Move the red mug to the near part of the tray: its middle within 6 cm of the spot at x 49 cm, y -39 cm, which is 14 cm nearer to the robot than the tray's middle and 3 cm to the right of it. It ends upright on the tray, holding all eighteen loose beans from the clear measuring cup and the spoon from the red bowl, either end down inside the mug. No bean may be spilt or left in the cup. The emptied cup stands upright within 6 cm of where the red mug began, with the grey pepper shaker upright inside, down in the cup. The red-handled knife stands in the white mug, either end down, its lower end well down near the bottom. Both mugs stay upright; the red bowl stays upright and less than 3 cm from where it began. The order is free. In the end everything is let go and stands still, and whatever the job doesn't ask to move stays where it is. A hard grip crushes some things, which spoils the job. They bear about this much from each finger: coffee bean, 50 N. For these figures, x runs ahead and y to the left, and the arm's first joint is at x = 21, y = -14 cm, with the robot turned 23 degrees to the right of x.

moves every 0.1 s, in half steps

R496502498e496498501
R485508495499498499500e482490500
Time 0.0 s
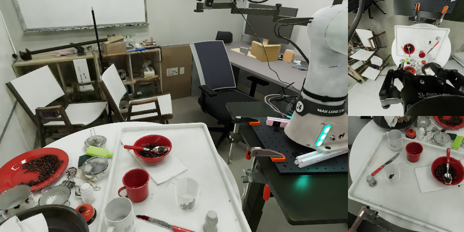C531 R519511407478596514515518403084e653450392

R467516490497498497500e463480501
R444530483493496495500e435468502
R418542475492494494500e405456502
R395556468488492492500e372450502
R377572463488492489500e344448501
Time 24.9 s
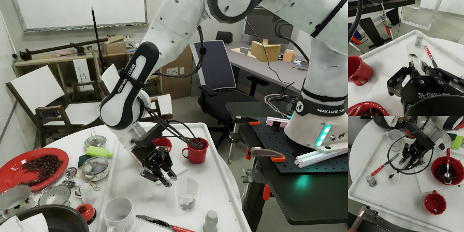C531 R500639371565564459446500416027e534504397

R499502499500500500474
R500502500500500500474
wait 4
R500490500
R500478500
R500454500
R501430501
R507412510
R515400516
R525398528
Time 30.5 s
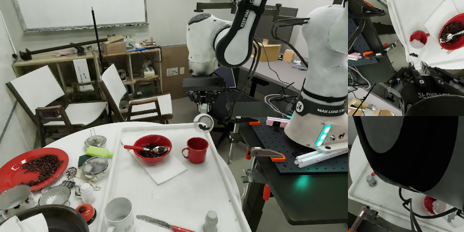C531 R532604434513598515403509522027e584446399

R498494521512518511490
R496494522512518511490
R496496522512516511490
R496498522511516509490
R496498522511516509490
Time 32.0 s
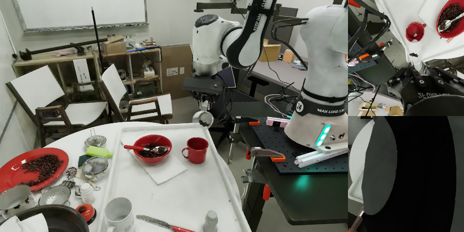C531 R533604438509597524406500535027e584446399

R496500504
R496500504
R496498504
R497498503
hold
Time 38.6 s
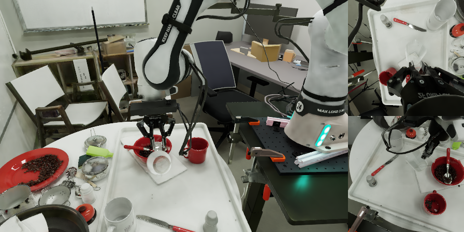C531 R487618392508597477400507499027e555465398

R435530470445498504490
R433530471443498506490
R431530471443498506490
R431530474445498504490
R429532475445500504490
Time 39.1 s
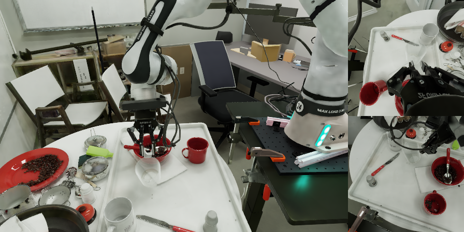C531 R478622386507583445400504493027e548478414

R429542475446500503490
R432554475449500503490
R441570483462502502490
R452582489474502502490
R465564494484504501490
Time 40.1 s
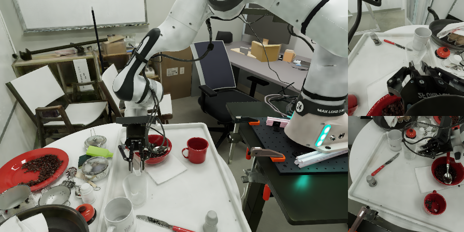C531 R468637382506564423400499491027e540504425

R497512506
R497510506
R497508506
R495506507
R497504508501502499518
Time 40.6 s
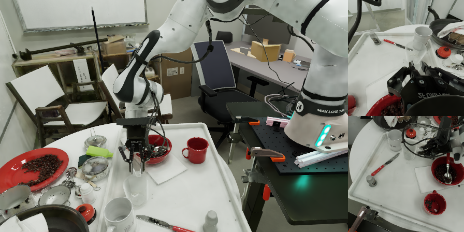C531 R468639381507564423400499491027e540505425

R497502508501502499518
R498504507501502499518
R498504507501502499510
R500504506
R500502503
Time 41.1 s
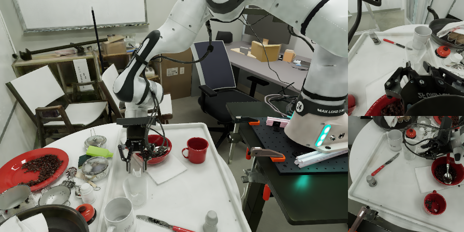C531 R468639382506564423400499491045e540506425

hold
hold
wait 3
R499486520
R498470537
R501450545
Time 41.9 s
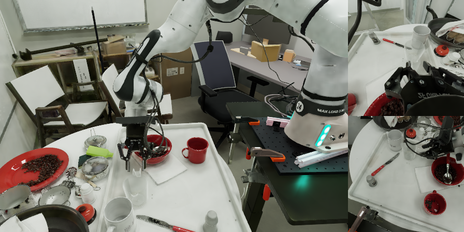C531 R467638384505564423400499493045e541505426

R506430546
R521416527500498497510
R535410506502496496510
R564394475502496496507
R586376449502496496500
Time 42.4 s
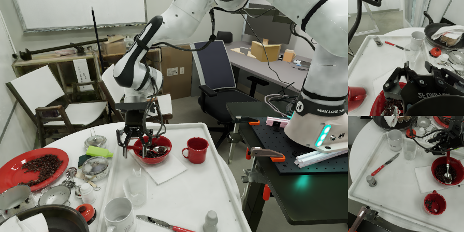C531 R467626388505564423400498493055e544497428

R589386449
R581400459
R562434479
R546460491
R533480497
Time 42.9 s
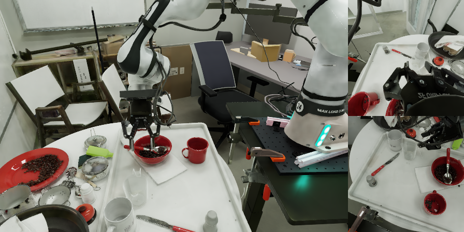C531 R475613382508564424401500490055e549482425

R524488500
R518490500
R514488498
R513488499
R510488499
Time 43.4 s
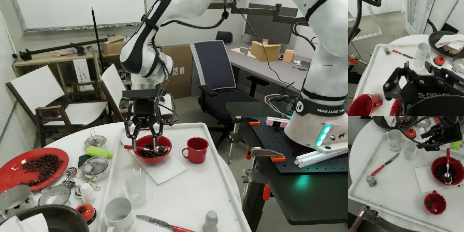C531 R478613381506564423400501493055e551480425

R506492500
R504496502
hold
R500504503
R499506501
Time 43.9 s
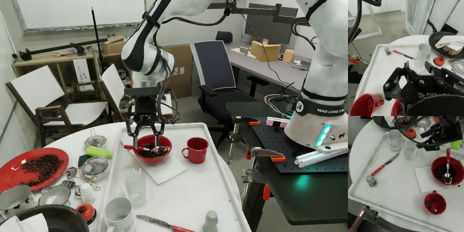C531 R479611381506564424400500492055e552478424

R496506501
R497504500
R496504498
R496504498
R496504498
R496504498
R502508493501498499500e493506495
R515522481507490499500e490502482
R537542464518480500500e484496461
R564562445531466502500e479490435
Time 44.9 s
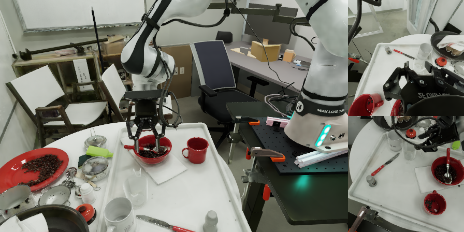C531 R481614379509567426401500488055e550478420

R591578434544452506500e479480408
R610580430552438510500e483472386
R621572434557428516500e495462369
R623554442558420523500e510452359
R620534451555414531500e527444354
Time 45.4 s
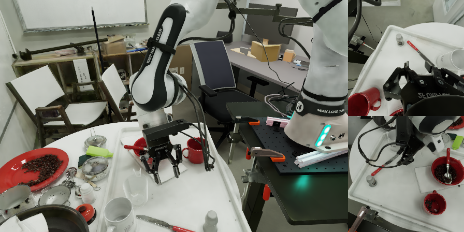C531 R499632363526587457413502451055e546477400

R611514456550410538500e543440356
R604496457543406539500e558438364
R596482454535406541500e569440376
R589472449526410541500e573442390
R585464448518414538500e577446409
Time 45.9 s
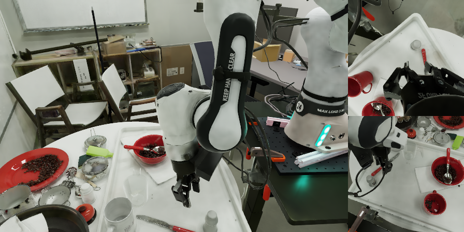C531 R516635351515599493453501412055e553470374

R578460449511422533500e576452426
R570460455506434527500e569458445
R556462466503446521500e558464463
R539468481501462513500e543470482
R523476495501476507500e527478497
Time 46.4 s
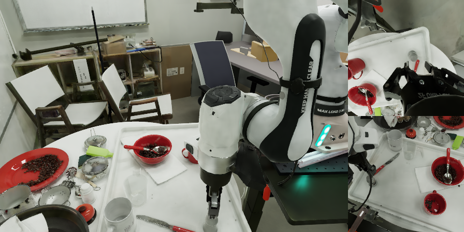C531 R527631342502600500485500401055e563466362

R508480503500486503500
R503484506500490503500
R503486506499494501500
R506488503
R507488502
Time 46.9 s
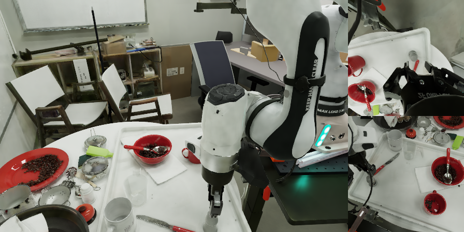C531 R527630342501600501489501401055e564465362

R504488502
R503490500
R503494497
R504498496
R503502494
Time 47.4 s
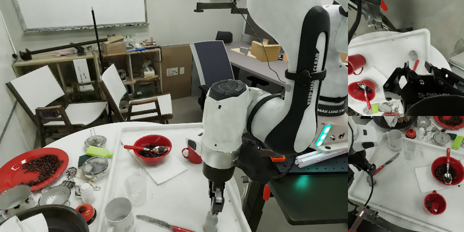C531 R528629343500600500491500400055e564463364

R502502496
R500504497
hold
hold
hold
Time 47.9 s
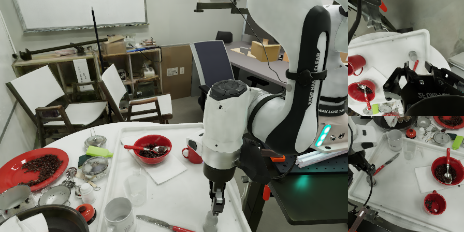C531 R528629342501600500491500400055e564463364

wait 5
R496526498
R493544498
R490556495
R488560495
R486556494
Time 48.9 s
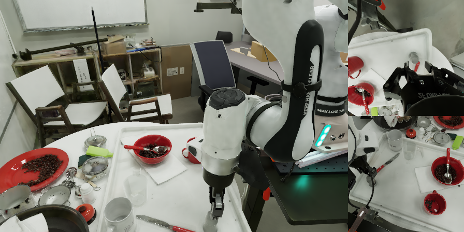C531 R528633343501600500490500400055e561467362

R486546494
R489536494
R492530497
R494526497
R497526500
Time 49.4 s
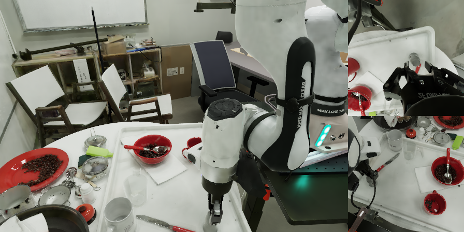C531 R528640343501600500490500401055e557473360

R497526500
R497522500
R496516498
R493512498
R492508497
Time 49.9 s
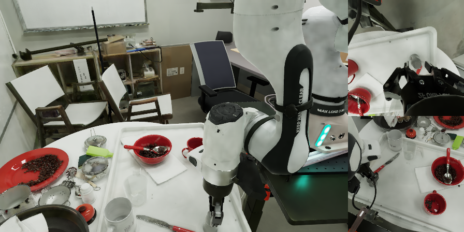C531 R529642343501600500490500401055e555475359

R492506497
R492506497
R493506498
R496506498
R497504500
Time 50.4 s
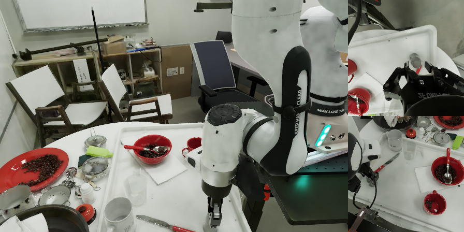C531 R528643343501600500490500401055e555475359

hold
hold
hold
hold
R500498500500498500460
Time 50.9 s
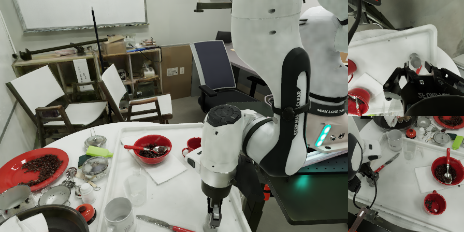C531 R528643343501600500490500401055e555476359

R500498500500498500460
R500498500501498501460
R501498501501500501460
R501498501500500500468
R501498501500500500469
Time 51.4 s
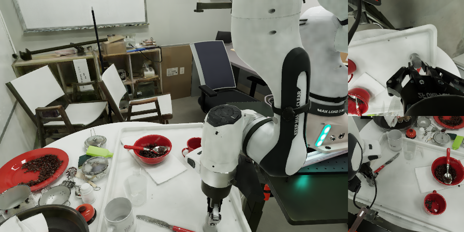C531 R528643342500600500490500400031e555475359

R501498501500500500470
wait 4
R501486501
R501476501
R501446501
R503420503
R503402506
R504394510
R498396515
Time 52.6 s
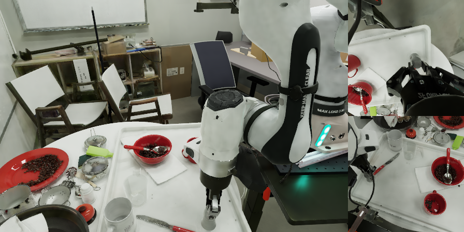C531 R525633341499600499490499400031e561467363

R490400522
R482410527
R473418533
R469424534
R466428537
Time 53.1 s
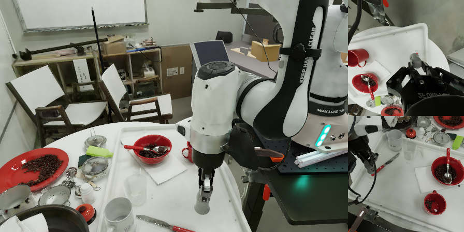C531 R520619344499600499490499401031e569457369

R477446526
R489464518
R498480510
R504490507
R505492506
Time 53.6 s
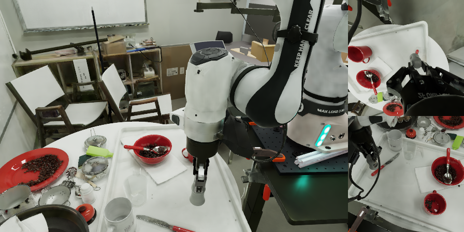C531 R517614346499600499490499401031e572454372

R505492506
R503492506
R498492504
R499494501
hold
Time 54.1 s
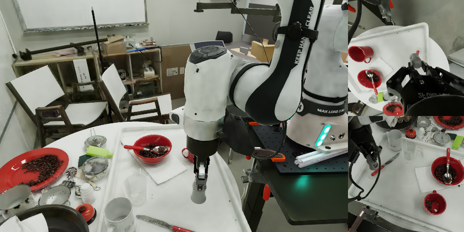C531 R517613347500600500490500400031e573454373

hold
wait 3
R486502502500498500490e493504498
R447504510500494500490e474514502
R393508522500490500490e450530507
R335512541500484500490e421550514
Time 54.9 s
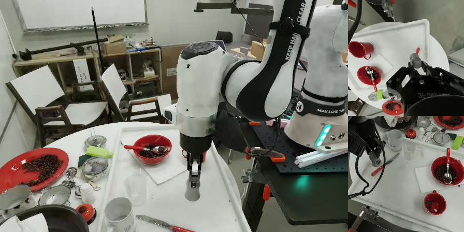C531 R513611348500600500492500400031e572454374

R294522565500480500490e397570523
R280534585501478499490e384586530
R291542594501478499490e382594534
R323546585500480497490e395590533
R373544556500484497490e418576523
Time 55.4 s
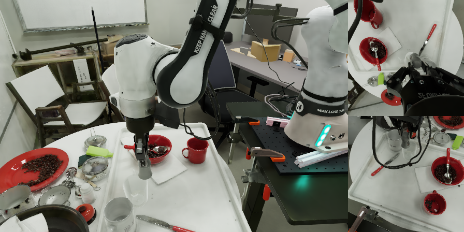C531 R478610367499600501503501400031e558463381

R423538519499490499490e444556510
R460532488499494499490
R481526474497494497490
R490520471
R491518478
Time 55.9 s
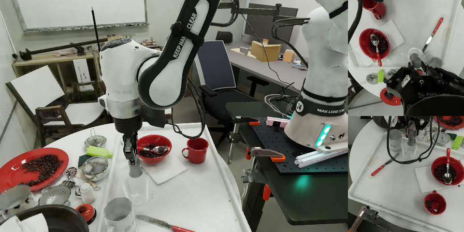C531 R470613371500600501507501400031e553468383

R492516483
R494516487
R495514491
R496508496
R497502497
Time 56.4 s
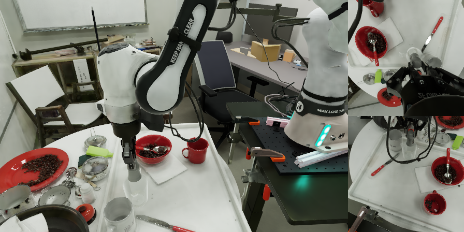C531 R469616369501600501509501400031e551470382

R499498499
R500496500
R503496500
R503496500
R503496500
R503498500
R503496500
R504498499
R504498499
R503520497
R500544497
R499568496
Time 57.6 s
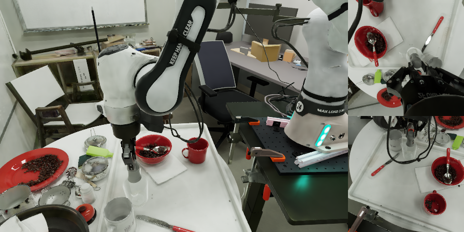C531 R469617369502600501509500400031e550471382

R495586494
R488594495
R482598495
R483596496
R483594496500502506490
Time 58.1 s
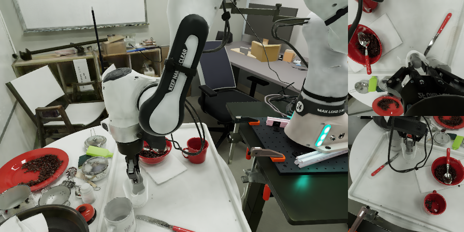C531 R471632369503600501509500400031e544480381

R486578496500502506490
R486562496500502506490
R486544496
R486530496
R486522496
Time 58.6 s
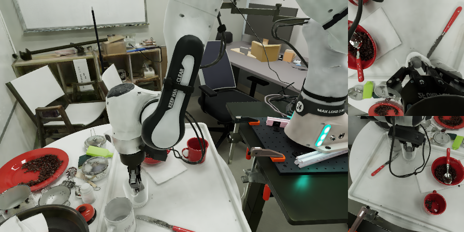C531 R471640369503600500509500400031e541486381

R487518498
R487516498
R487516498
R487514498500502506514
R487514498500502506508
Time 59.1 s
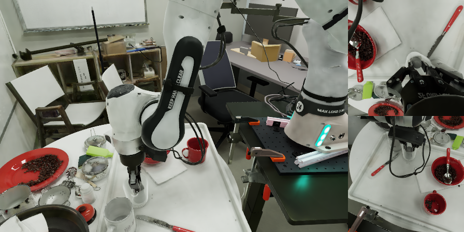C531 R470641369502600500509500400034e540487381

R489514499498502504508
R492514500
R494510500
R496506498
hold
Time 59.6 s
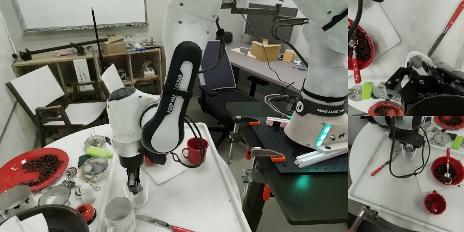C531 R469643368501600500508500400039e540489381

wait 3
R503496500
R503496500
R503482500
R503466500
R503452500
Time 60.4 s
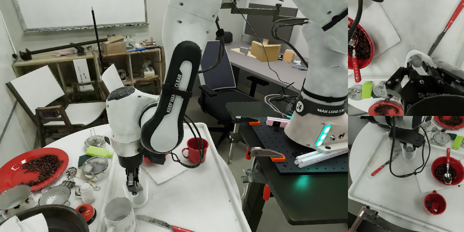C531 R468642368500600500508500400039e540488381

R506440500
R514426501
R526414498
R540410494
R553408487
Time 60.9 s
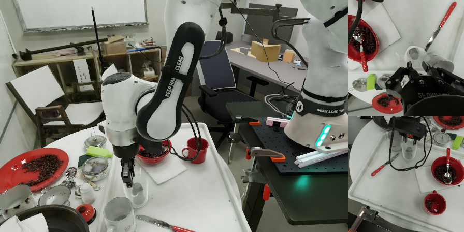C531 R466631367498600499508499400039e543481381

R556426487
R554442489
R547462495
R540476499503502494500
R532486503504504496500
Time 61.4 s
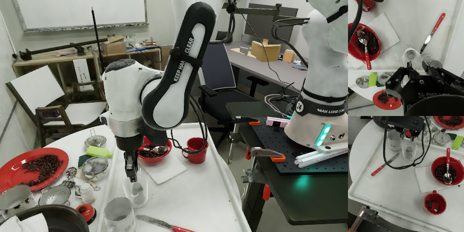C531 R470624365499600499509499400039e548475381

R527488503503504497500
R524488503
R522486504
R520486504
R514488504
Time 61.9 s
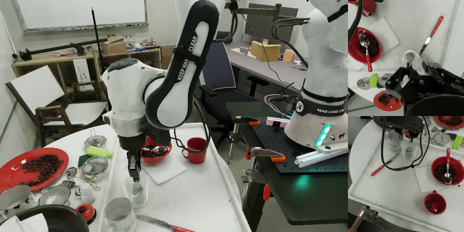C531 R472623365500600499508499400039e549473381

R508492503
R503498503
hold
R497504503
R496504501
R497504500
R497504500
R496504498
R496504498
R496504498
R496504498
R505510488500502500500e496506493
R525530456500508503500e499512469
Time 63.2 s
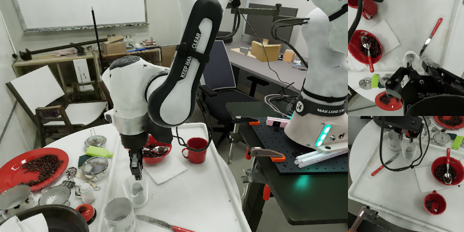C531 R474622365500600500507500400039e550472379

R558554415500520506500e502520436
R595578384501532510500e511528399
R627592372501542516500e524534368
R642592388503546521500e540536353
R641576421507548526500e554536354
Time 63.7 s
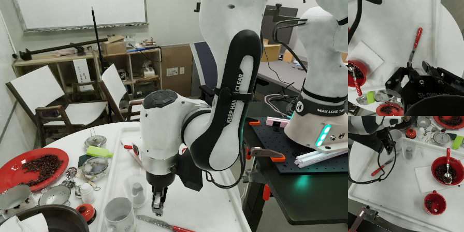C531 R494636343494600501487501401039e553477361

R622554459507546529500e560532370
R593532489504540529500e559524395
R556512508503530524500e546516432
R522500518503518516500e526506466
R500494521501510510500
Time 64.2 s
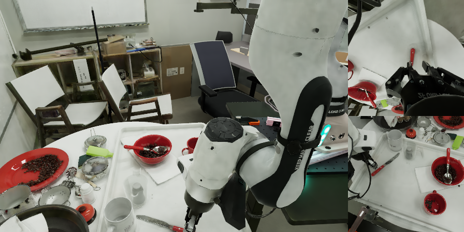C531 R510643337483598507469501405039e563481343

R490492522501506507500
R491492519500504506500
R495494515
R498494510
R500496508
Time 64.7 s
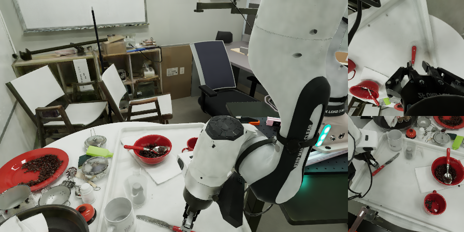C531 R509642339481598508466501406039e563481343

R500496506
R500498503
hold
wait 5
R497520497
R496538496
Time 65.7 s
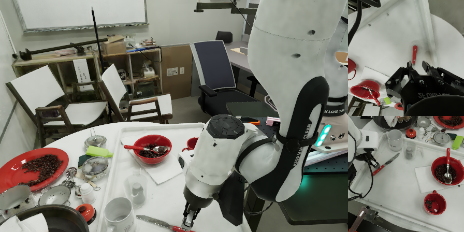C531 R509642340480598507466500406039e562482343

R493552495
R490560495
R486564494
R486556494
R489550494
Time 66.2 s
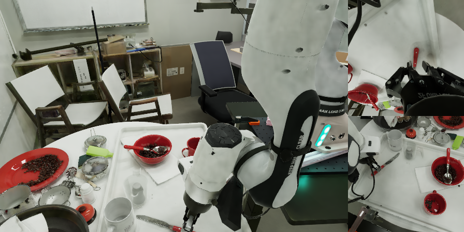C531 R509648340481598507466501406039e559486342

R492544494
R495542494
R496540496
R497540497
R497536497
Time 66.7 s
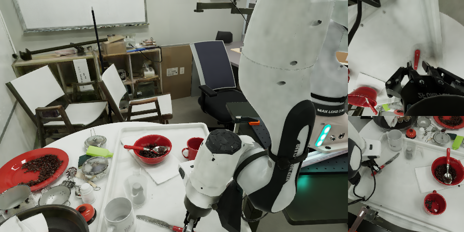C531 R510652340481598507466501406039e558490342

R496532496
R493526495
R492522494
R492520494
R492520494
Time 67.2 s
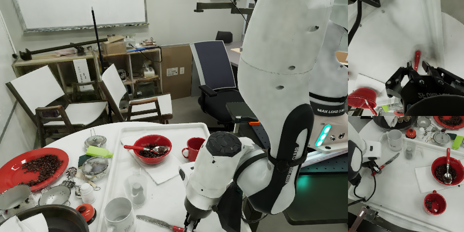C531 R510653340481598507466500406039e557491341

R493518495
R496516498
R497510500
hold
hold
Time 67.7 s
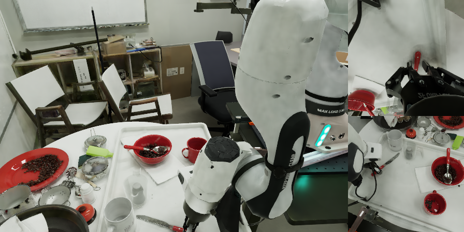C531 R509656340480598507466500406039e556494341

R501494499
R501494499
R503494500
R503494500
R503494500
R503494500
R503494500
R503494500
R503494500500500500462
R503494500500500500462
R503496503500500500465
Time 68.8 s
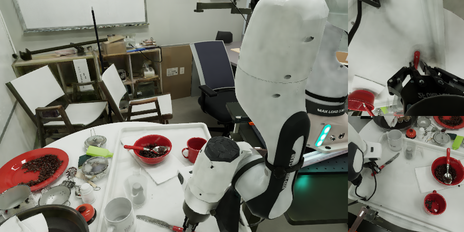C531 R509656339480598507466500406020e556494341

R503496503501500499476
R504498504501500499485
R503498503501500499485
R503498503501500499485
hold
